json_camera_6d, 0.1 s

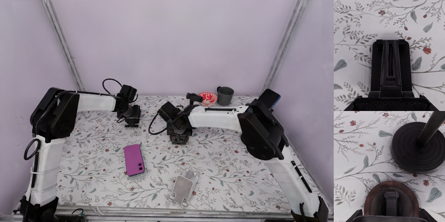R 60 90 835, 6 20 98, 100 3 -7, 68. L -191 16 931, 1 18 98, 100 0 -1, 69. Camera 668, -2 -76 -64
{"right": {"position": [0.060, 0.090, 0.835], "rotation": [0.040, -0.980, 0.194, 0.997, 0.026, -0.071], "gripper": 0.068}, "left": {"position": [-0.191, 0.016, 0.931], "rotation": [-0.001, -0.985, 0.175, 1.000, -0.003, -0.013], "gripper": 0.069}}

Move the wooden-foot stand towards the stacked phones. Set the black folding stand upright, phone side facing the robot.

{"right": {"position": [0.060, 0.092, 0.835], "rotation": [0.030, -0.979, 0.202, 0.997, 0.016, -0.070], "gripper": 0.094}, "left": {"position": [-0.192, 0.017, 0.931], "rotation": [-0.003, -0.983, 0.182, 1.000, -0.005, -0.011], "gripper": 0.094}}
